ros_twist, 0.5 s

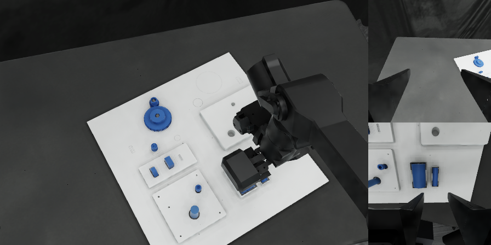R 342 -240 101, 0 -1 -100, 26 -97 1, 40. L 354 252 291, 78 -1 -63, -1 -100 0, 86. Camera 156 -34 759, 43 -11 -90, -26 -97 -1

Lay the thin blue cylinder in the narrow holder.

finished: true
